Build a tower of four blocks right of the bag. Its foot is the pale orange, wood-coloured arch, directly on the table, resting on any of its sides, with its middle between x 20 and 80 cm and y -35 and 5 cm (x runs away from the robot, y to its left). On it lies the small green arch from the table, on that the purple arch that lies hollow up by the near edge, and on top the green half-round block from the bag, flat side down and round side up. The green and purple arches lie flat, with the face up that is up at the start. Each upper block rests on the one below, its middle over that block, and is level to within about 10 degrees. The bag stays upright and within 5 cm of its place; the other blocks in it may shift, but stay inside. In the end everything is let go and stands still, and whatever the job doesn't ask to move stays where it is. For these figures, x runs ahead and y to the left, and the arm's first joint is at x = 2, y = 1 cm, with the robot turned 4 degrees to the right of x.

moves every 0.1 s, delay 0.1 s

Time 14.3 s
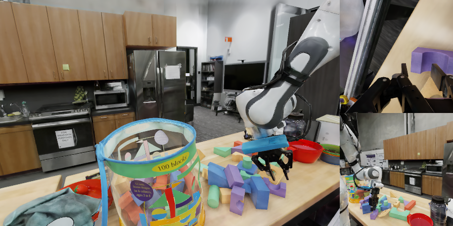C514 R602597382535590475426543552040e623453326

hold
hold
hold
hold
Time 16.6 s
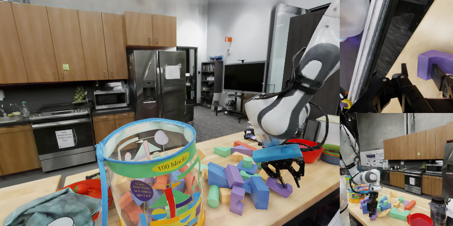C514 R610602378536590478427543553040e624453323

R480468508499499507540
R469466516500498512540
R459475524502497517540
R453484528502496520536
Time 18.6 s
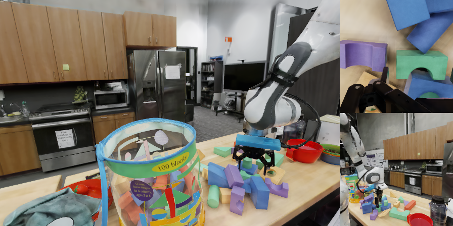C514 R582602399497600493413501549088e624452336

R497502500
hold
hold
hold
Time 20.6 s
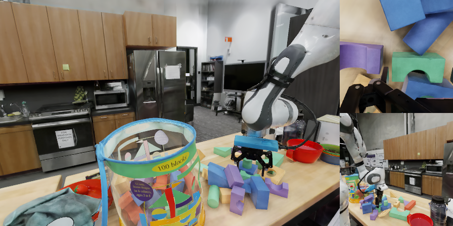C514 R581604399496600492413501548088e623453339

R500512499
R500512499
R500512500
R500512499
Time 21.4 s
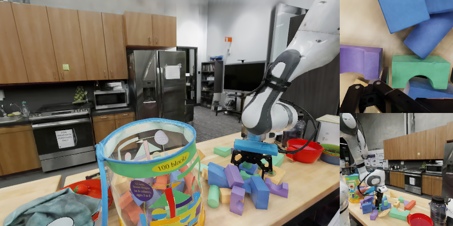C514 R581608399496600491413501549088e622453344

R501506500501501499460
R501506500501501499460
R501506500500501499460
R501505499500501499460
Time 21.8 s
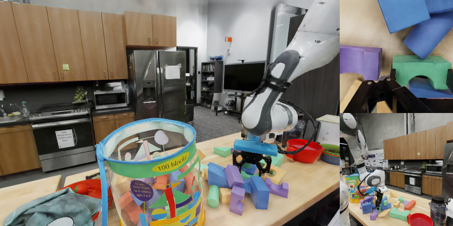C514 R581608399496600492413500549069e622453344

R501505499500501499460
R502498498500501500460
R503492497
R503486497
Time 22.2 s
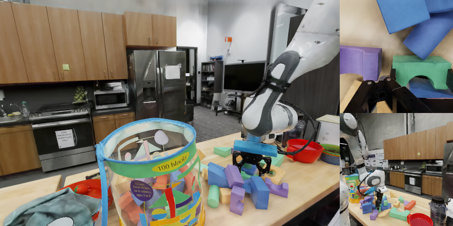C514 R581608399496600492413501549069e622453344

R504480496
R503466496
R503455496
R503443505500504500490
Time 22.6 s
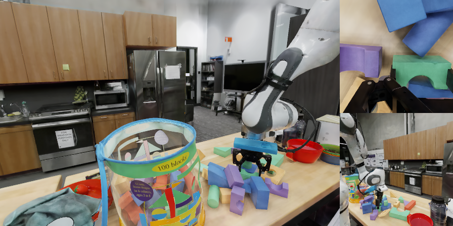C514 R581604399496600492413501550069e624453338

R504435514500507500490
R508438534500512500490
R513444552499516500490
R518454568499519500490
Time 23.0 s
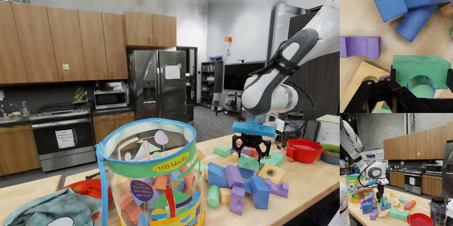C514 R582588407496600495418499557069e627452328

R519463577497521500490
R517474577496519500490
R514482574495517500490
R509505558495513500490
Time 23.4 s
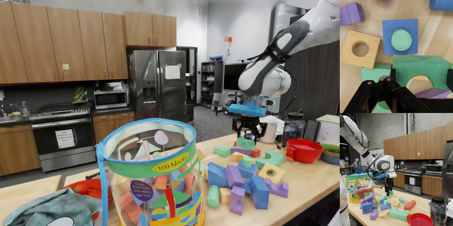C514 R589578429494600498431498572069e627452334

R505524544495511501490
R501536525495507500490
R499539515497504500490
R498527510
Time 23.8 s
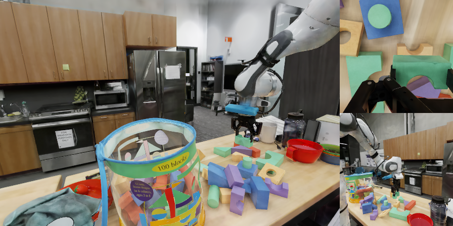C514 R591586438494600495438500578069e626453347

R498513507
R499501507
R499495506
R500494506
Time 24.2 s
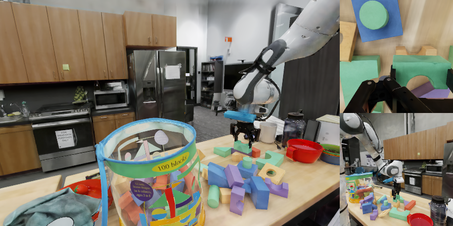C514 R590591438494600494438501579069e626455353

R500495505
R501496503
R502497501
R502499500
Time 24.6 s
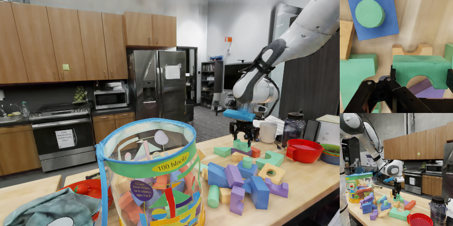C514 R590590440494600495438500579069e626455353

R502499499
R502499498
R501500498
R501500498
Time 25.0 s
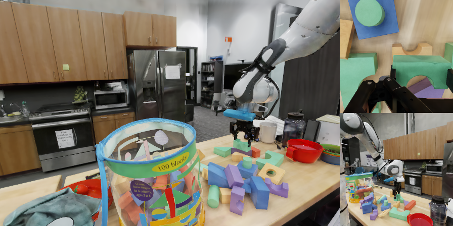C514 R590589440494600495439500579069e626455353

hold
hold
hold
hold
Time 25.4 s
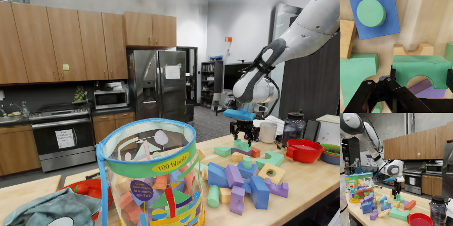C514 R590590440494600494439501579069e626455354

R500511500499498501490
R500522500499497502490
R500526500499497502490
R500527502500497502490
R499521504501498502490
R499515505502498502490
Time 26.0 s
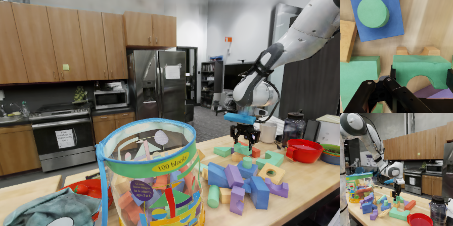C514 R591595438494599491438503578069e626456357

R498509505502498502490
R498506505502498501490
R498505505503498501490
R498505505503498501490
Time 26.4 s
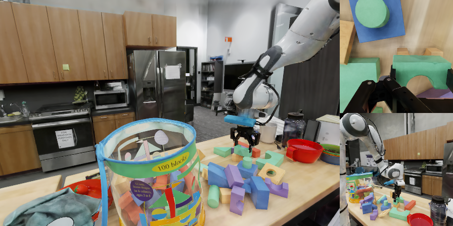C514 R591597438494599491438503578069e626457359

R498506505503498502490
R499506503
R499505501501499501520
R500503500500500501520
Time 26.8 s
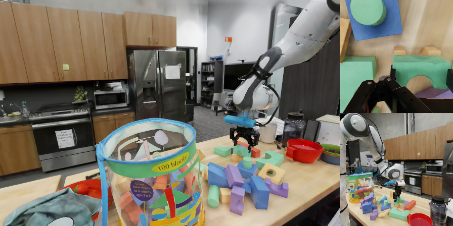C514 R591598440493599492437501577069e626457360

R500502500501500501520
R500502500501500501513
R500497499
R500493498
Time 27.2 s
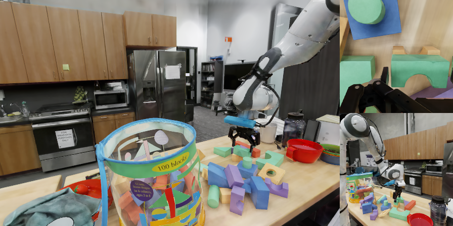C514 R591598440493599493436500577089e626457360

R500489498
R500485498
R500480497
R500477496
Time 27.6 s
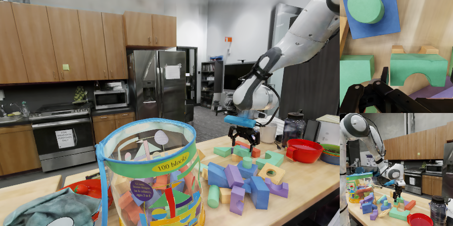C514 R590597441492600494436499577089e626457359

R502464490497499500500
R503452484496498501500
R508452466493495503500
R513457449492493505500
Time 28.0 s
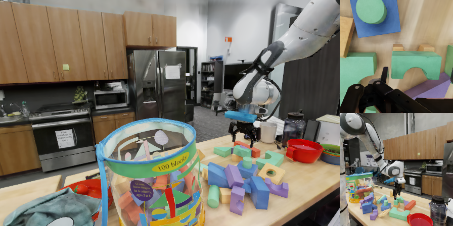C514 R591588439491599492435500576089e626455352

R520471426489490507500
R525483409487487509500
R527490398487485510500
R527493395487485512500
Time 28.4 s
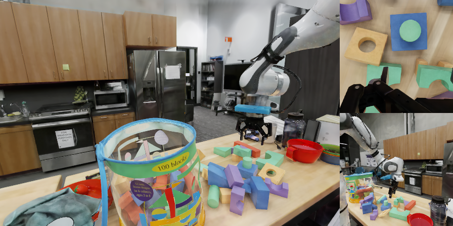C514 R597583419485596478426504567088e628452337

R521501402489487511500
R515508410491489511500
R505522430494492508500
R498533447496495505500
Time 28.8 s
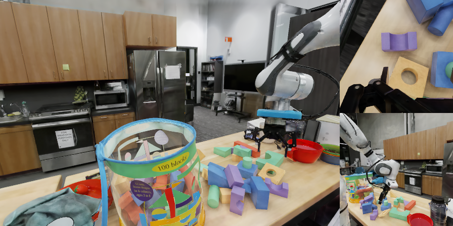C514 R602586394479592466418502557088e630452325

R493537465498497503500
R491540477
R491534485
R492529489
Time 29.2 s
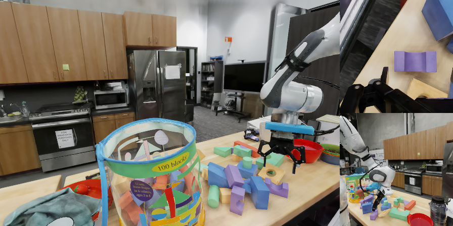C514 R601597386477591465416500555088e631452326

R493518492
R494510495
R495505496
R495502498
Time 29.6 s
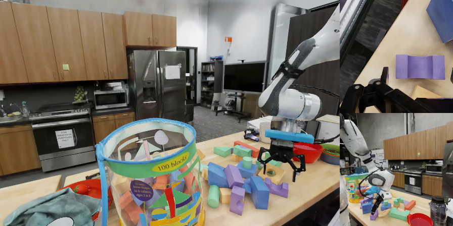C514 R601601385477590464416501555088e630452332

R494501498
R494500498
R495500498
R497500498
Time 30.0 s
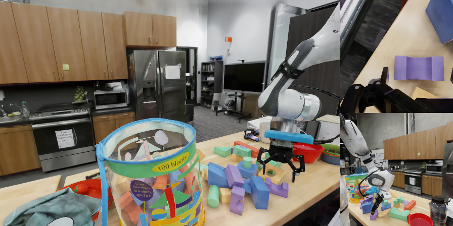C514 R600601384477590464416500554088e630452332

hold
hold
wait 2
R499507498
R498514496500502499500
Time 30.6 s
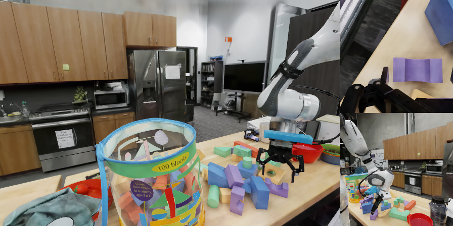C514 R599602384477591464416500554088e629452333

R497519495
R497522493
R497521494
R497519495
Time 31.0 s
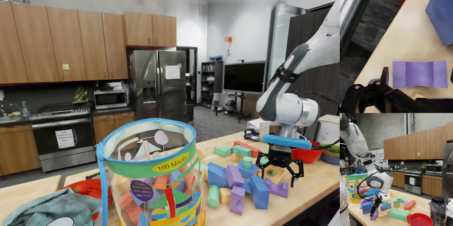C514 R598607383477591465418501557088e628452337

R498514497
R499509499
R499504500
R498502502
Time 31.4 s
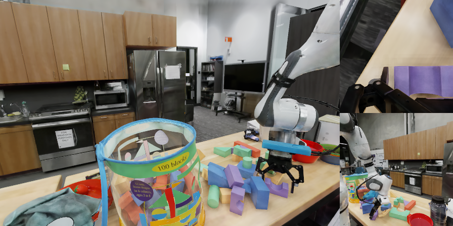C514 R598610381478591464418502557088e627453342

R498501502501498502460
R498500502501498502460
R498500502500499502460
R499500501500499501460
